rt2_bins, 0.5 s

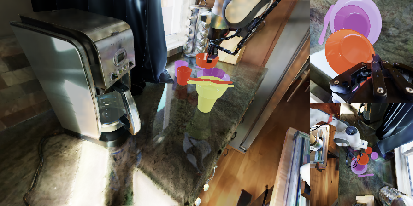R 534 -177 144, 12 -21 -97, -55 80 -24, 2. Camera 267 534 420, 52 -60 -61, -75 -66 2

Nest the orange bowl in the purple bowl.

0 109 98 110 128 128 128 255
